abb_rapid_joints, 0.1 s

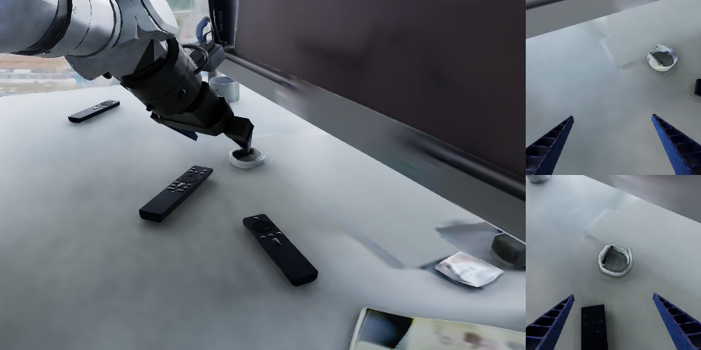R joints -47 -45 63 -98 -25 38 -48, 472 -50 71, 60 45 -67, 59 -81 -1, 102. L joints -11 41 -22 -114 24 52 71, 447 172 91, 68 -29 -67, -38 -92 0, 102. Camera 214 -710 348, 41 80 -43, 89 -45 1
T_ROB_R: MoveAbsJ [-47.2,-45.1,62.6,-98.4,-25.0,38.3,-48.4], vmax, fine, tool0;
T_ROB_R: g_MoveTo 102.5;
T_ROB_L: MoveAbsJ [-11.5,40.6,-22.5,-113.8,23.9,51.6,71.5], vmax, fine, tool0;
T_ROB_L: g_MoveTo 102.4;

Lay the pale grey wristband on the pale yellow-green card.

T_ROB_R: MoveAbsJ [-54.8,-40.3,64.4,-90.1,-32.9,41.3,-51.5], vmax, fine, tool0;
T_ROB_R: g_MoveTo 103.4;
T_ROB_L: MoveAbsJ [-10.1,41.3,-21.6,-114.8,24.2,51.1,71.5], vmax, fine, tool0;
T_ROB_L: g_MoveTo 103.1;
